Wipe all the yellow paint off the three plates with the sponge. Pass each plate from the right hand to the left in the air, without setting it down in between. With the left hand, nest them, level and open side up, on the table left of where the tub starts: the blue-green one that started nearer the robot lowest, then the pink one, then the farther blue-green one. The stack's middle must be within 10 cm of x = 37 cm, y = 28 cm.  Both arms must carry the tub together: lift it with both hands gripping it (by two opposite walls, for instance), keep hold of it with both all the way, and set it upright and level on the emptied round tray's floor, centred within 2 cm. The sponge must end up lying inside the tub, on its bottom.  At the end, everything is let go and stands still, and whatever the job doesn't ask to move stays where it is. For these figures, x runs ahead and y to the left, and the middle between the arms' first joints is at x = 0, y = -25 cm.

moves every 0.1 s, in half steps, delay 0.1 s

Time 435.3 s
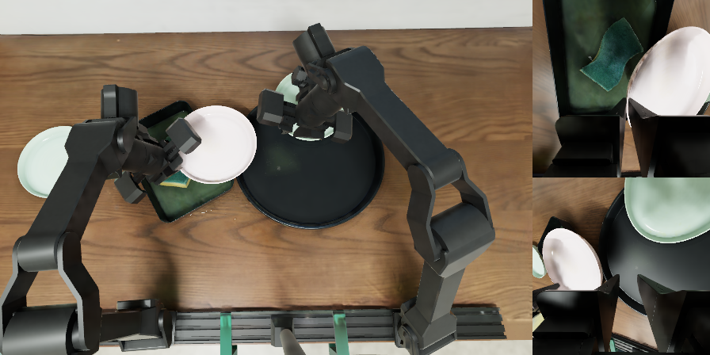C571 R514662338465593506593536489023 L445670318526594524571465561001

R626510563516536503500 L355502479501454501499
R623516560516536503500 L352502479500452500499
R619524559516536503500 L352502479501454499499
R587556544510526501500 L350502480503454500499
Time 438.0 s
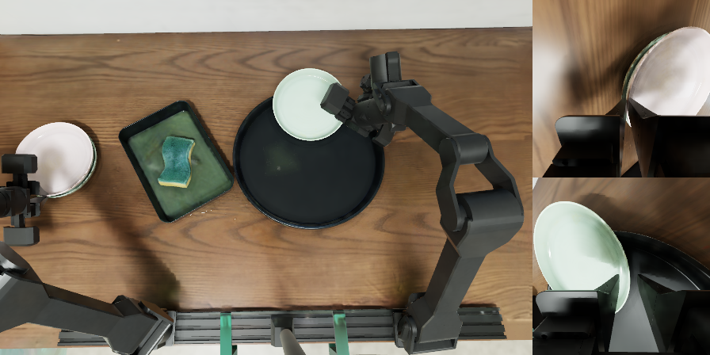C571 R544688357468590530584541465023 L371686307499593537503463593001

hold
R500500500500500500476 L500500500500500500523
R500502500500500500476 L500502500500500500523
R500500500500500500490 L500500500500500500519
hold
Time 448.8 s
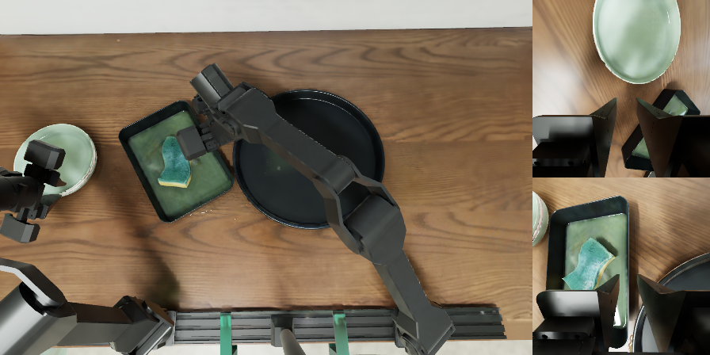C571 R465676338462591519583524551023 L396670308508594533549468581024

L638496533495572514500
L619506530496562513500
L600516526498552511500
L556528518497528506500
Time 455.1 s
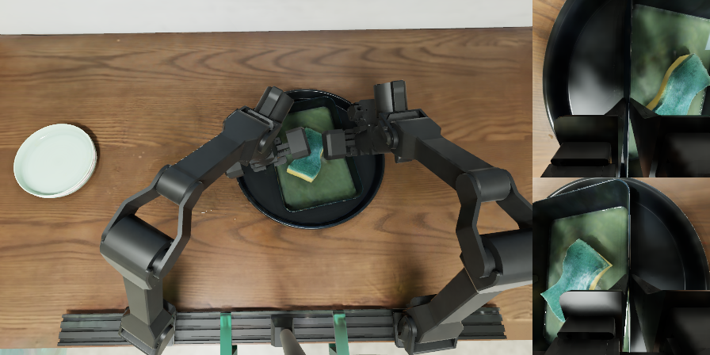C571 R542686340471591530595523522002 L502687329520596520595476519002

hold
R501502499500500500528 L500502500499500501528
R501502499500500500528 L500502500499500501528
R499502499500500500522 L500502500500500500522
L497504497
L497502497
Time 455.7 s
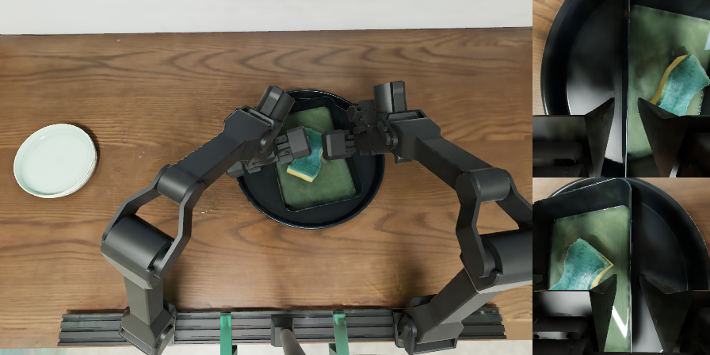C571 R542686340470591530595524522029 L503687329520596520595476519030

hold
hold
hold
R505486494 L497484497
R511472488 L494470492
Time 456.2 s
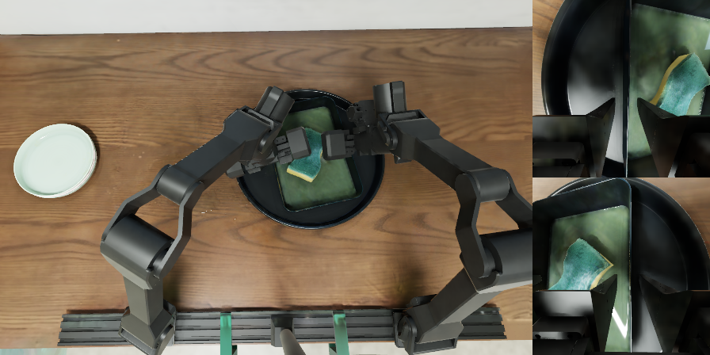C571 R542686340470591530595524522029 L503686329520596519595476519029

R524438470 L481434480
R533414454 L469406469
R541408437 L457400453
R542418427 L449412440
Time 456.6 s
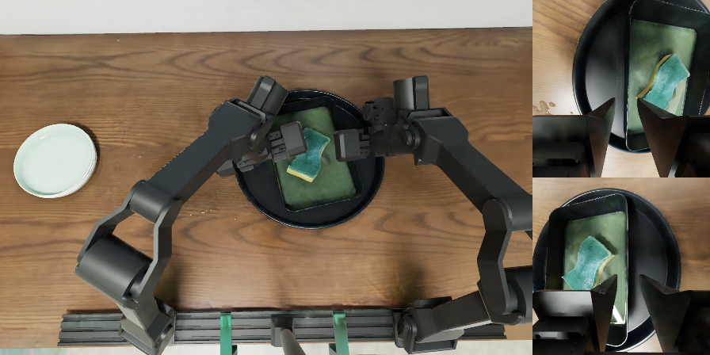C571 R548670332470591530595524522029 L497669323521596520595476519029

R531444442 L458440451
R521464462 L473462467
R508484483 L488486486
R503494494 L497496494
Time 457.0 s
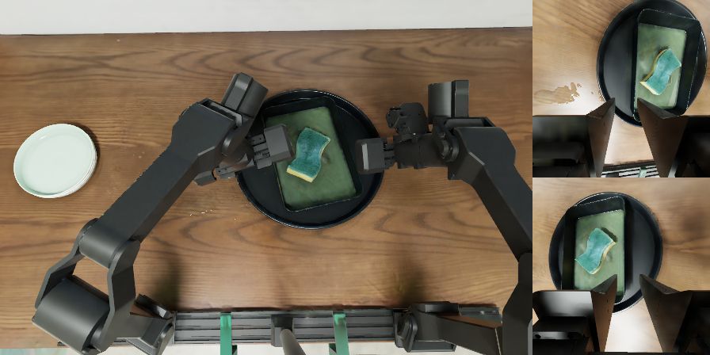C571 R553662323470591530595524522029 L491660316521596520595476519029

hold
hold
hold
hold
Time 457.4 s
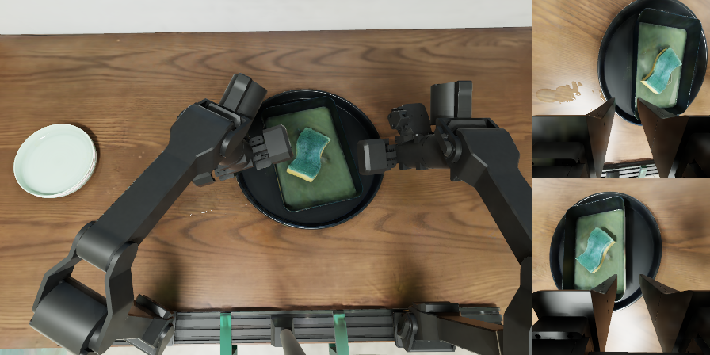C571 R553662323470591530595524522029 L491660316520596520595476519029

hold
hold
hold
hold
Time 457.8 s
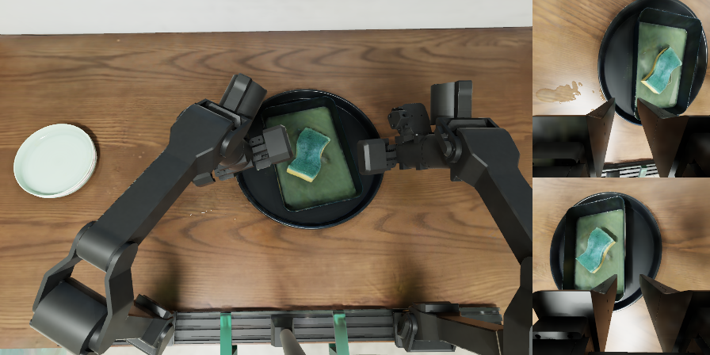C571 R553662323470591530595524522029 L491660316520596520595476519029

hold
hold
hold
hold
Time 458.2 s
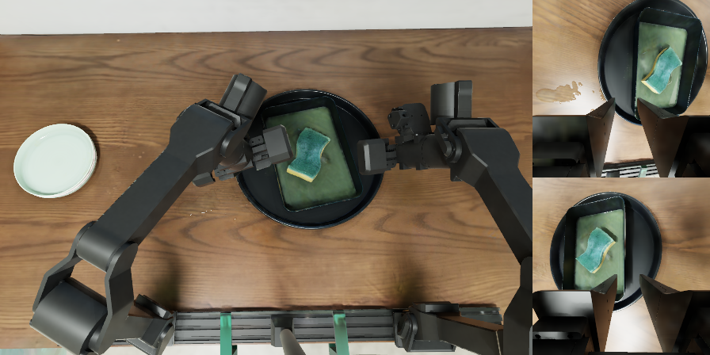C571 R553662323470591530595524522029 L491660316520596520595476519029

hold
hold
hold
hold
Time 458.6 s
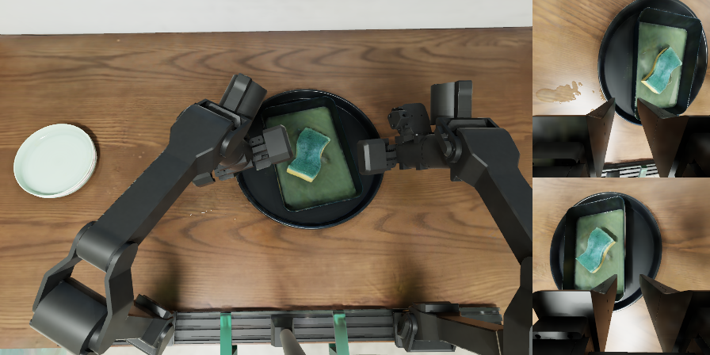C571 R553662323470591530595524522029 L491660316520596520595476519029

done
